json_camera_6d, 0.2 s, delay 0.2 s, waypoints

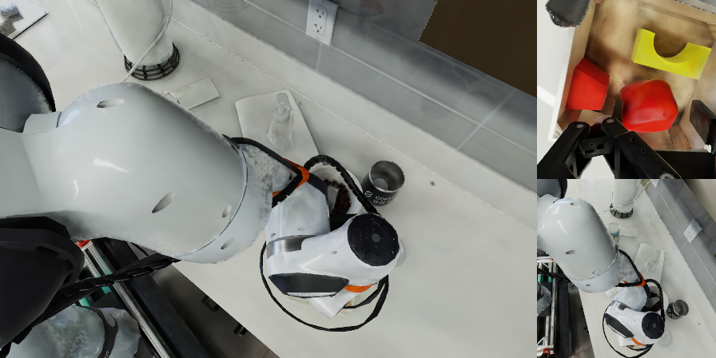R 136 226 747, 1 44 90, 100 -2 0, 61. Camera 820, 0 -44 -90
{"arm": {"position": [0.136, 0.226, 0.747], "rotation": [-0.013, -0.896, 0.443, 1.000, -0.015, 0.000], "gripper": 0.061}}

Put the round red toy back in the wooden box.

{"arm": {"position": [0.134, 0.225, 0.747], "rotation": [-0.015, -0.897, 0.441, 1.000, -0.012, 0.011], "gripper": 0.060}}
